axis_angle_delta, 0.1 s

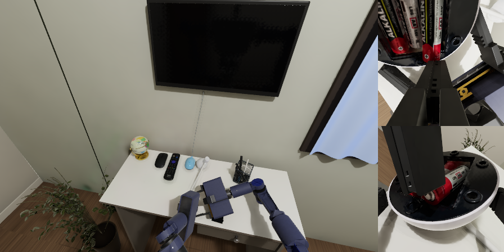R 463 -42 43, -11 93 -35, 85 27 44, 79. L 442 -44 67, 65 -34 -68, 65 -21 73, 0. Base. Camera 40 -3 783, 80 -2 -60, -2 -100 1

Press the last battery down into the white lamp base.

right position: -0.2 0.0 -0.1; rotation: 0.34 0.69 0.64 0.5; gripper: 6.6
left position: 0.2 0.2 -0.1; rotation: 0.49 0.62 0.61 0.5
base: 0.0 0.0 0.0
